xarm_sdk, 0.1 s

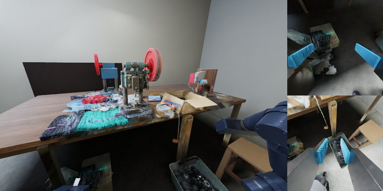R 567 -423 66, 66 -10 -74, -15 -99 0, 27. L 568 398 -363, 72 -2 -69, -1 -100 3, 92. Base. Camera 133 -1 410, 95 0 -31, 1 -100 1
right.set_servo_cartesian([567.2, -422.6, 65.8, 179.8, -42.2, -8.4])
right.set_gripper_position(254)
left.set_servo_cartesian([567.8, 397.6, -363.2, 177.9, -46.0, 1.0])
left.set_gripper_position(845)
base.move(0.0, 0.0, 0.0)

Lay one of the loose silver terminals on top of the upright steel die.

right.set_servo_cartesian([567.2, -422.6, 76.8, 179.8, -42.3, -8.4])
right.set_gripper_position(245)
left.set_servo_cartesian([567.8, 397.6, -352.2, 177.9, -46.0, 1.0])
